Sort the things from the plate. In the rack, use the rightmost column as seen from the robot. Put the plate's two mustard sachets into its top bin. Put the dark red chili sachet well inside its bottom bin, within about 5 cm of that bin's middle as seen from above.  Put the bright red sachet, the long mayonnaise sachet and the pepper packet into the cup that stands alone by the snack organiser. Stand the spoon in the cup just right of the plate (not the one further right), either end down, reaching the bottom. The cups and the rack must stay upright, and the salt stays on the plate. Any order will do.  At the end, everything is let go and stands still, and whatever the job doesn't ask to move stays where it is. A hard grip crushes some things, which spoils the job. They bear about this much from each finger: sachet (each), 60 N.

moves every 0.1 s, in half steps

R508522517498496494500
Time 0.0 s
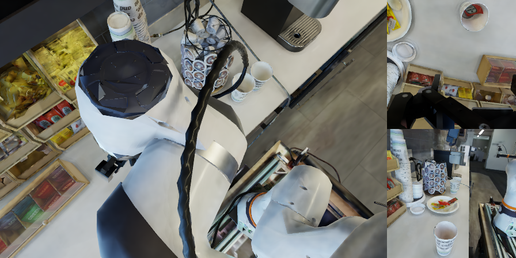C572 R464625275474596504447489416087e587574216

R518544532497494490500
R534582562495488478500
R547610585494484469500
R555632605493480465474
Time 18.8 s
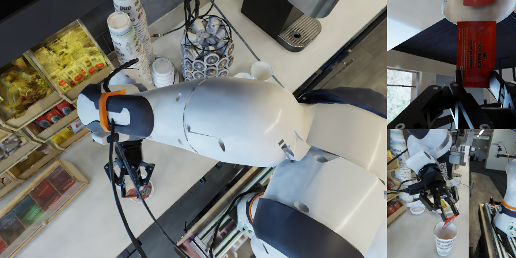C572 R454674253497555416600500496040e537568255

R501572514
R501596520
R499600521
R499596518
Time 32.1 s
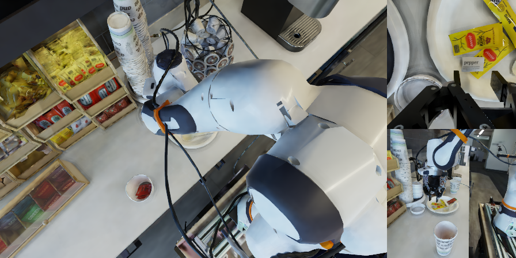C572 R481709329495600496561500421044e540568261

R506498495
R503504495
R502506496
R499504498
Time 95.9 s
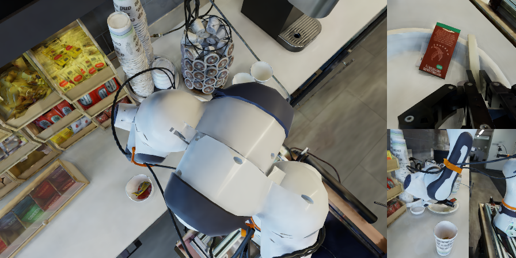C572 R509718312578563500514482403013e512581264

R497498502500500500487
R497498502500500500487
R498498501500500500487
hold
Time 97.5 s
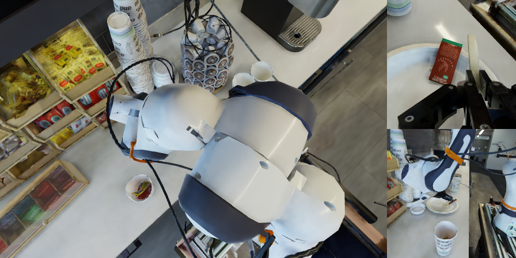C572 R507706316575566500513485402013e522576261

R543322512496508567490
R561338516496508582490
R572356517498508591490
R576392529499506595490
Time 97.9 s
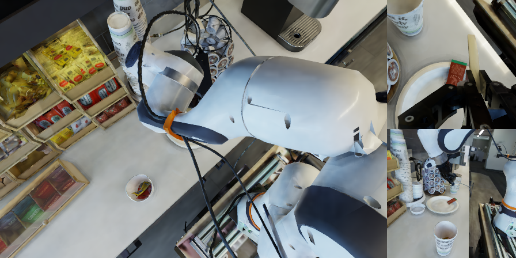C572 R515681324548588496509490401013e555566252

R575420540502506596490
R577450559502506596490
R574468574502506596490
R572486588502504593490
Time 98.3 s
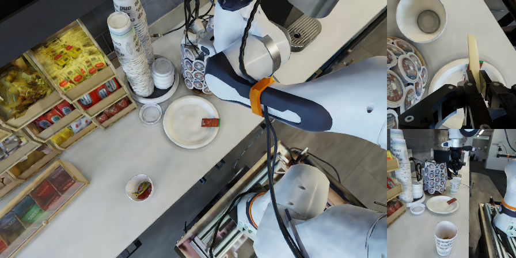C572 R531672337504600496506495400013e583569241

R568496599503504587490
R556500593503504574490e555524521
R542498589504502563490e537518540
R521494575503500546490
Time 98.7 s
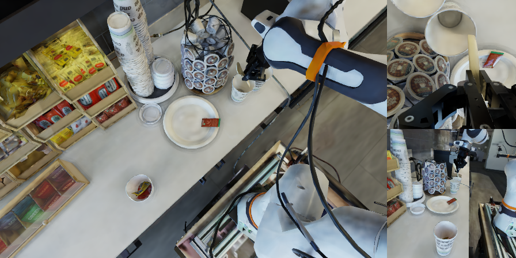C572 R544673350467594497502498400013e594573241

R508494562503498533490
R493496543505498519490
R487496528504496512490
R484498518504496505490
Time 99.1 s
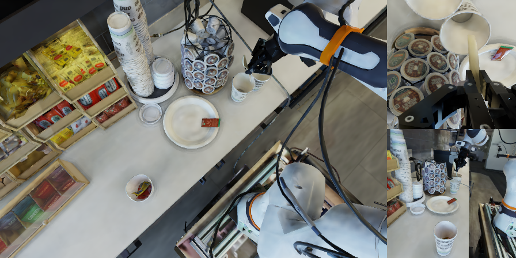C572 R546672355458591498501498400013e597574245

R484498515504496505490
R486500514504496505490
R487500513504496505490
R490500510
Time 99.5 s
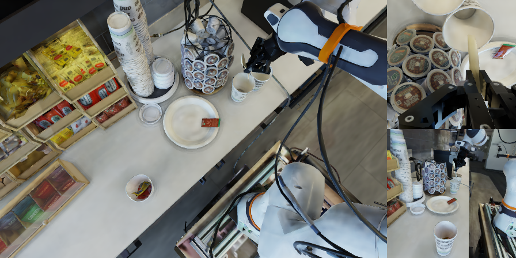C572 R544672356457590498503499400013e596574245

R495500507
R498500504
hold
hold
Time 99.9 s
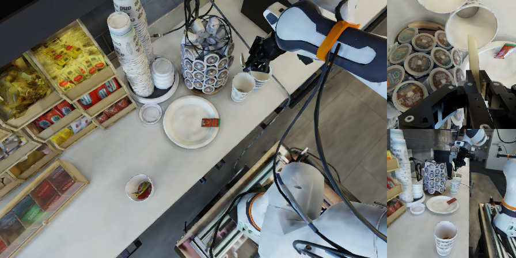C572 R544672357456590499503500400013e595574246

hold
hold
R499528498
R500558497
R498598494
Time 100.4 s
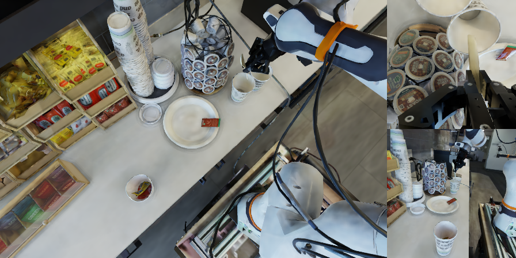C572 R545676358456590499503501400013e595574249

R497628490
R496626488
R496614488
R497586492
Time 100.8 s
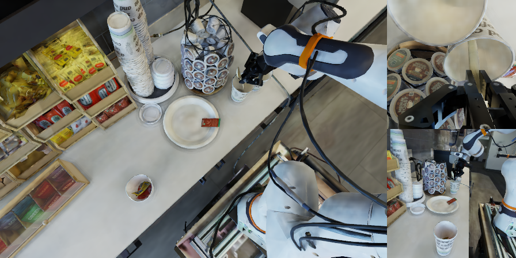C572 R544693357456590499503500400013e594575257

R498564494
R498538494
R498522494
R498510494
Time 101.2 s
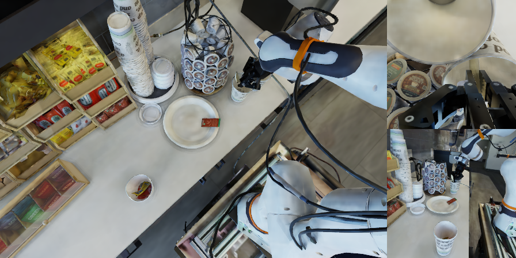C572 R545699357456590499503500400013e594576261

R497508492
R497506492499500498514
R497506492499500498511
R497506492499500498511
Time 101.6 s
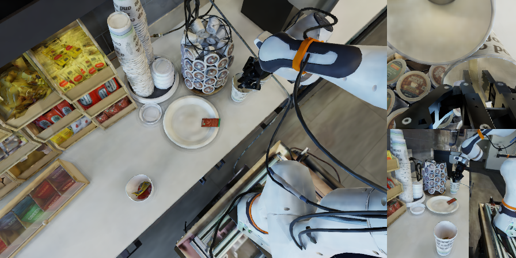C572 R544699357456590499503500400020e594576261

R498506494
R498504497
hold
hold
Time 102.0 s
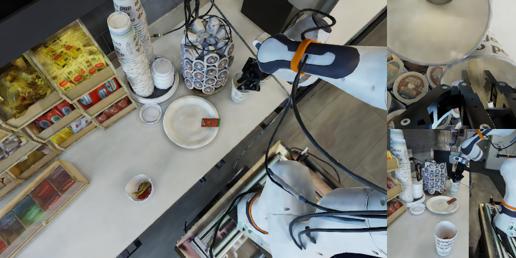C572 R544700356457590498504500400024e593575260

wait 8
R508472501
R517446502
R530398499
R542362495498500497500
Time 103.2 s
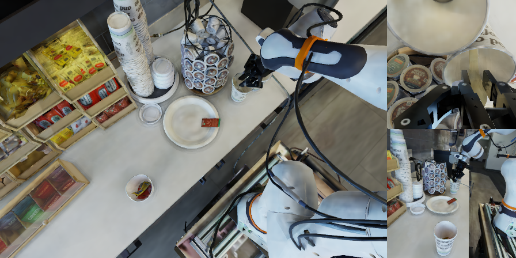C572 R546693357457590499503501400024e593574256

R522370467498500478500
R509408460497500474500
R484432428498500456500
R462468403497502438500
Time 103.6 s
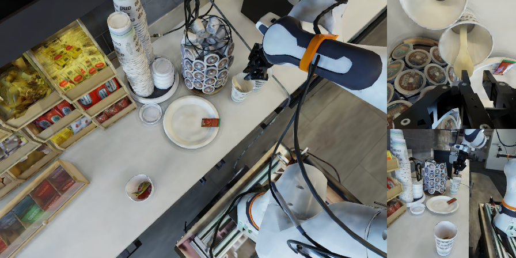C572 R545678353470595499504501400024e588570245

R447486384499502424500
R440502382500504416500
R445512385503504413500
R453528405503506411500
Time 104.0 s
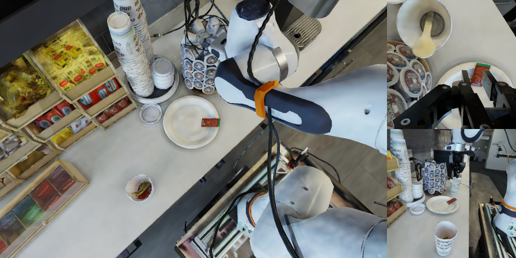C572 R531678335509600498505498400024e578567240

R460542424505506409500
R463564450505506407530
R458578472507504405530
R456590499505504407527
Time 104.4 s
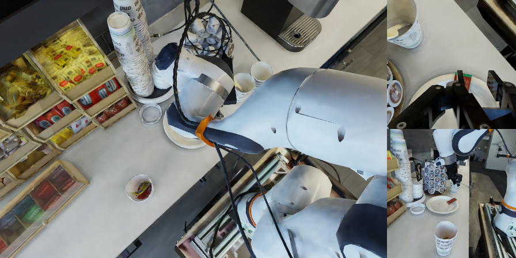C572 R523689323548588499503498400040e558565249

R452596517506504408518
R457590529507504418509
R460580534507502425500
R470556534507502441500
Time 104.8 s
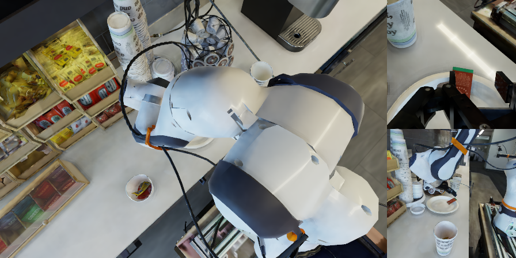C572 R516704322576564499502497400054e526574264

R476534531507502454500
R485506527508502471500
R492486522506502482500
R498474517507502489500
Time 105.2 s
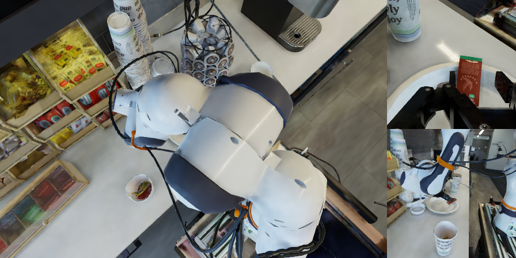C572 R513711324584554500502497400054e513583270

R503468510507502492500
R505468506507502492500
R507472505505502493500
R505476506506500495500
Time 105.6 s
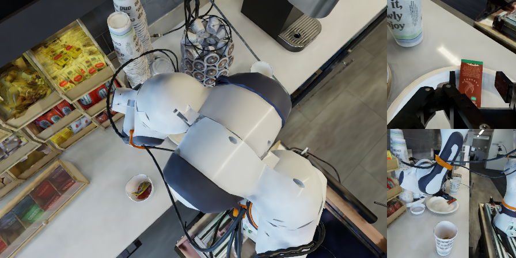C572 R513708325586552500501498400054e512584270

R504484505
R503490500
R504494499
R504498499
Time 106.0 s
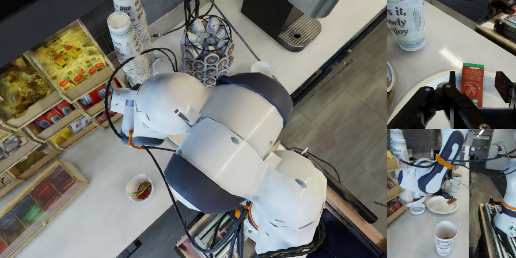C572 R513707326586551501501500400054e513583270

R504500499
R503502498
R503502498
R502502496
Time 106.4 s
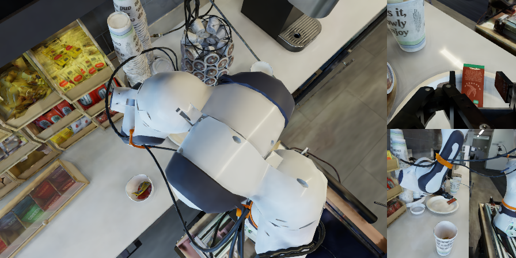C572 R513706326586551501501500400054e513583270

R502502496
hold
hold
hold
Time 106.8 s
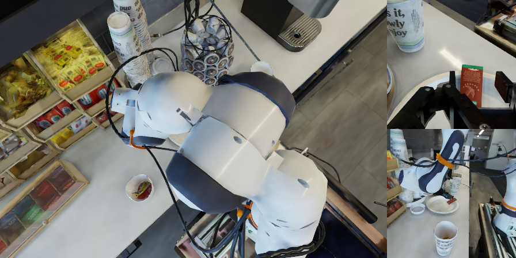C572 R513706325586551501501500400054e513583270

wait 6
R501526502
R506548501500498500500
R507560502
R508566504
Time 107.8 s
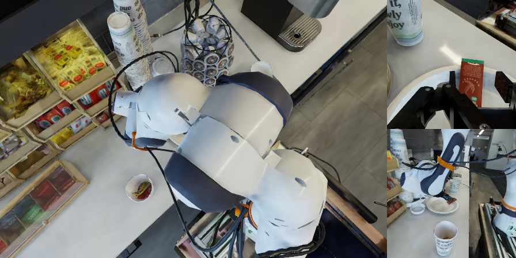C572 R514711325585552502502500400054e512584270

R507558505
R505548506
R503532510
R501522512
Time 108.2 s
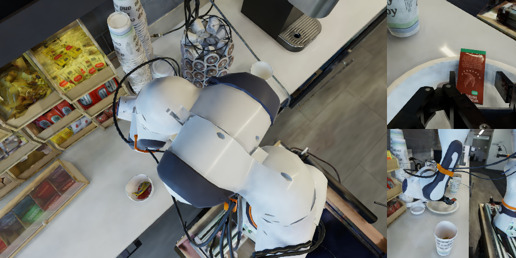C572 R515717324586552502503500400054e510587272

R499516511
R497512512
R497512512
R500510513
R500510513
R500510513
R500510513
R499510511
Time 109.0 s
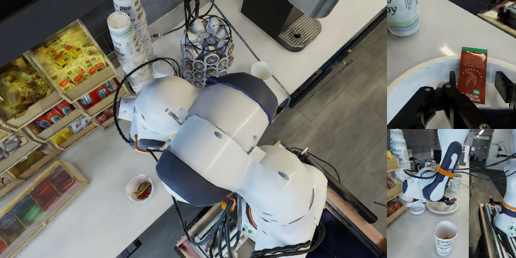C572 R515718324586552502502500400054e509588272

R497508510499500498460
R497504505499500498460
R497502502500500500460
R499498498500500500460
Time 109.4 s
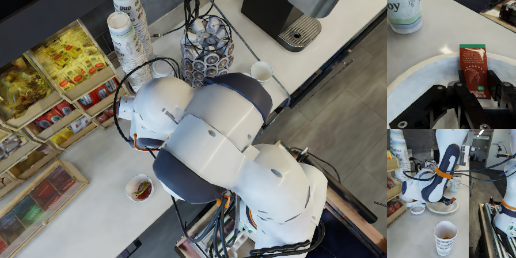C572 R514719326586551502502500400032e508589273

R500496497498500501468
R500496497498500501468
R500496497498500501469
R500496497
R500496497
R500496497
R500496497
R500496497
R502496496
R502496496
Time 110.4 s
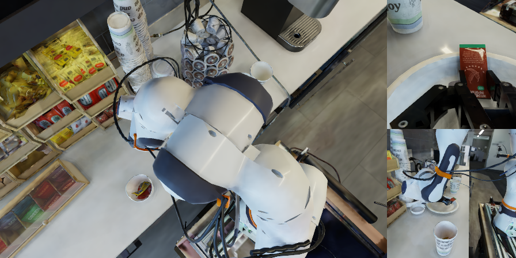C572 R514719326586551502502500400031e508589273

R502498496
R503498495
R503500495
R503500495
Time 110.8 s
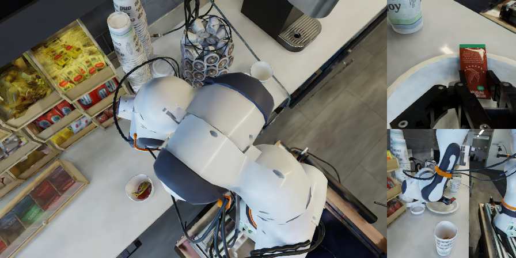C572 R514719326586551502502500400031e508589273

R502500496
hold
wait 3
R493476501
R488452501
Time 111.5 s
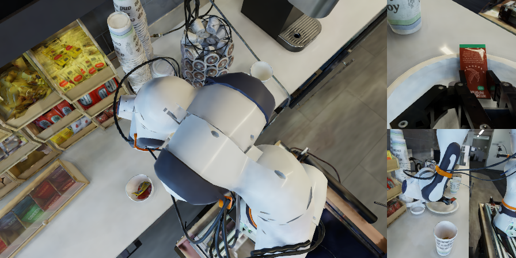C572 R514718325585552502502499400031e509587272

R468412505500486500490
R448382508499470498490
R430384515500448500490
R421400519502430499490
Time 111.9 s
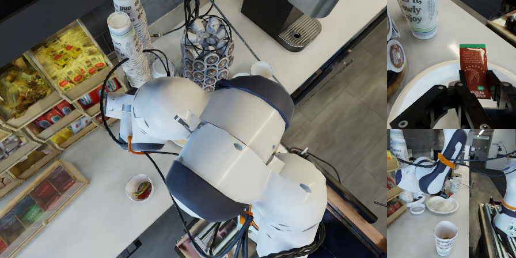C572 R508707327584554509512498401031e513582268

R425428518502420499490
R428452519502416499490
R429470520500416503490
R428478521500414503490
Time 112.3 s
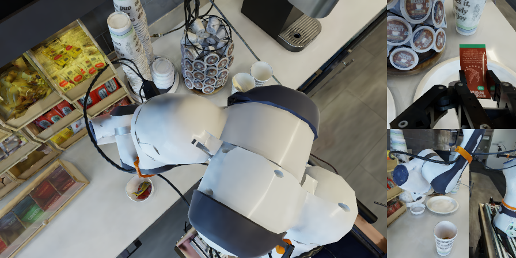C572 R494697331571555545555498416031e520575259

R421480516498414504490
R416480510497414502490
R410480499497414502490
R405482493497414502490
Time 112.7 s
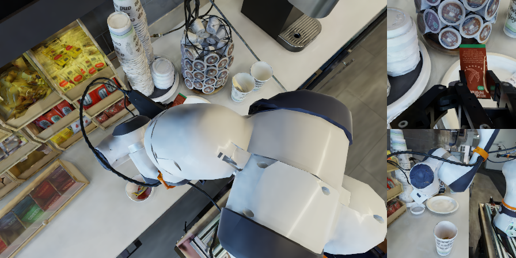C572 R482695333544557569585498447031e528571255

R399486485498414501490
R397490479498416501490
R392494473497416500490
R388496468497416500490
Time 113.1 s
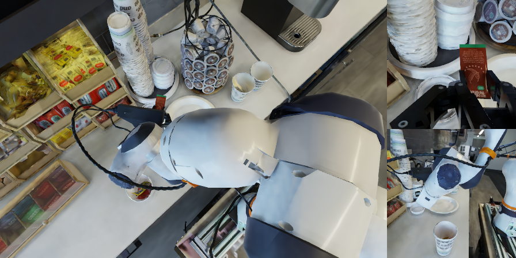C572 R466695330510559580599499488031e534568253

R385500464497416500490
R386504462497416500490
R391508462499422498490
R395510463497428500490
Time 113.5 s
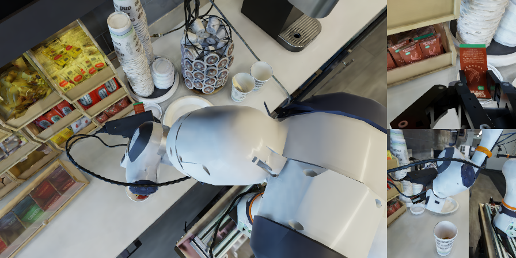C572 R450696323476561576595499531031e535568253

R402510470498438501490
R407512476497448502490
R423516487498460501490
R434520494498470501490
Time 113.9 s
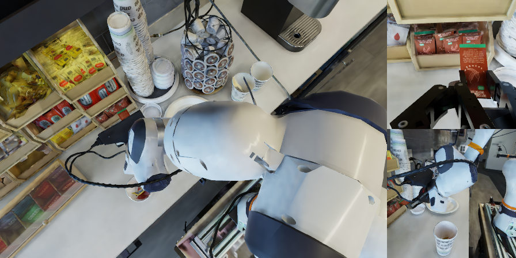C572 R440695318457561566583499555031e534568254

R453520502498482501490
R464518506498492501490
R473516508
R476512509
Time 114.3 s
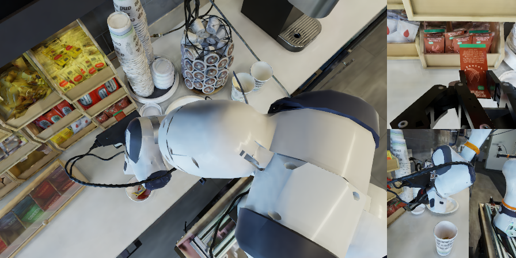C572 R438697317454561564581498559031e532569254

R478512507
R478510507
R481510508
R485510504
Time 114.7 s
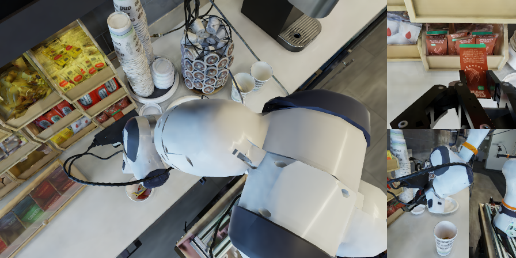C572 R436697318453561564580499560031e530570255

R491506502
hold
hold
R503496498
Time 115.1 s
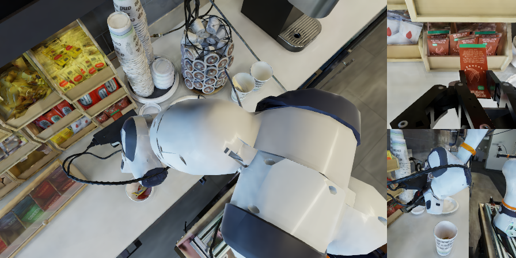C572 R434699318453561563580499560031e529571255

R503496498
R504496499
R504496499
R504496499
R503496498
R503496498
R503496498
R504496499
R504496499
R504498499
R504498499
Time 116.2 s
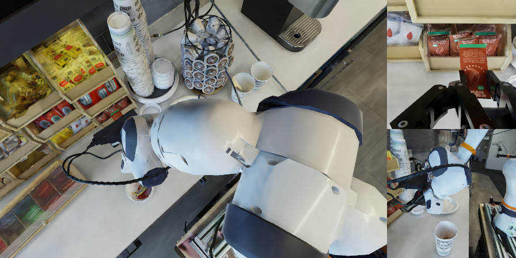C572 R434698318453561563580500560031e529570255

hold
hold
hold
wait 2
R485502520501498502490
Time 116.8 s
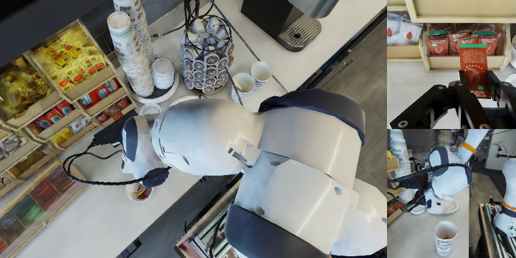C572 R435698318453561563580500560031e529570255

R471502538505498503490
R453504563512498509490
R435510582517500515490
R432516582522500518490
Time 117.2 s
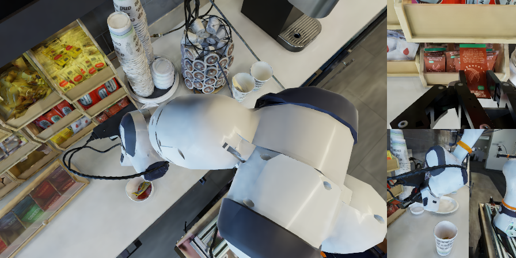C572 R432695324450557565579500561031e528571256

R433524571526502520490
R438524557526500520490
R442522546527500522490
R445518541526500520490
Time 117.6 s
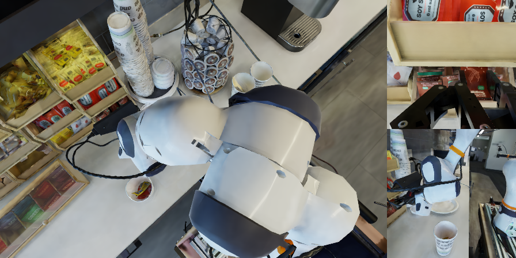C572 R425696335445540573580499560031e519576259

R450516537526500520490
R455514530522500518490
R457514526520498515490
R462514520514498512490
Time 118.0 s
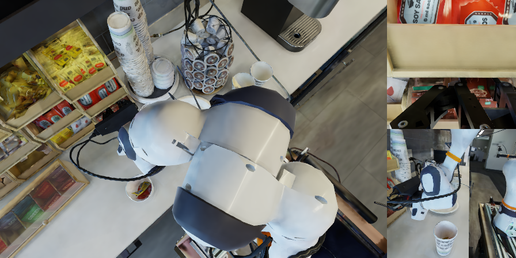C572 R422697339443529577580499560031e514579261

R466512514510498510490
R471510508508498507490
R475510504507498505490
R478510502505498503490
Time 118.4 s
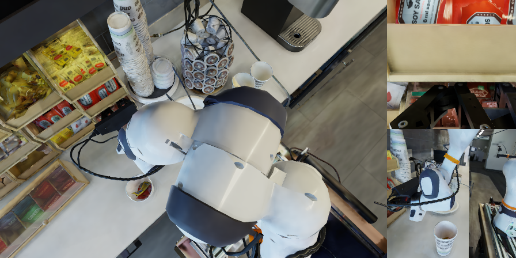C572 R420697341442525578580500560031e512581262

R480510501
R482510499504498505533
R482510499504498505533
R483512498502498503533
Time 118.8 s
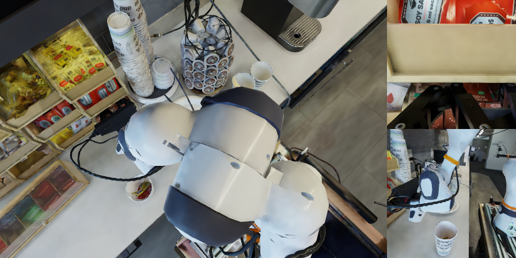C572 R419697341441523577580500561043e511582262

R489510499503500500525
R494506502502500499516
R501500504500502500507
R504496505
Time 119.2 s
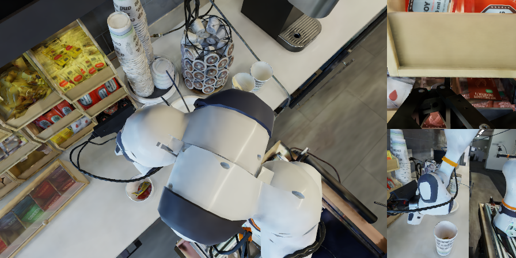C572 R417699340441522577579500561064e509583262

R505494503
R506496501
R504498499
R504498499
R504498499
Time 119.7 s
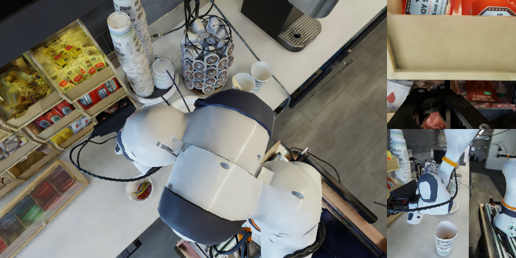C572 R417699341441522578579500561064e509583262

R504498499
R503498498
R503498498
R503498498
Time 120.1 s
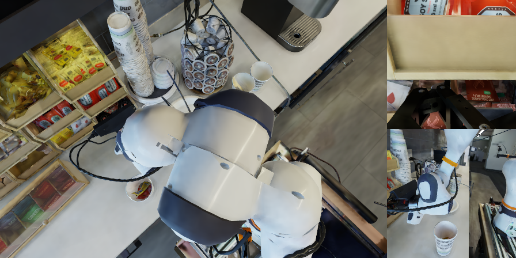C572 R417699341441522578580500560064e509583262

R503498498
R503498498
R503498498
R503500498
R504500499
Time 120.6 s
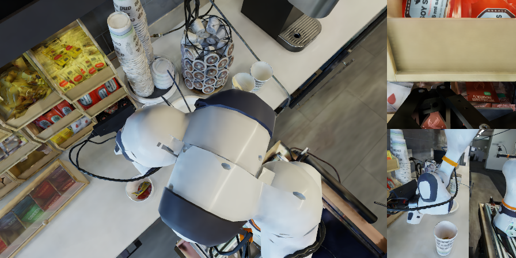C572 R417698341441522578580500560064e509583261

hold
R511500489495498494500
R517498479490498490500
R528494465481498482500
